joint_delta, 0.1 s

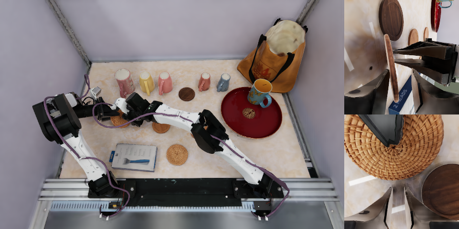R joints 58 149 127 -23 -10 -13, 321 252 19, 21 68 -70, 96 -28 1, 19. L joints 29 121 76 -58 68 32, 340 325 64, 37 -85 -37, -12 -44 89, 35. Camera -107 17 855, 49 4 -87, 1 -100 -4

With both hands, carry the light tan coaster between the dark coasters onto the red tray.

R500487487481501500499 L500497495498505497501
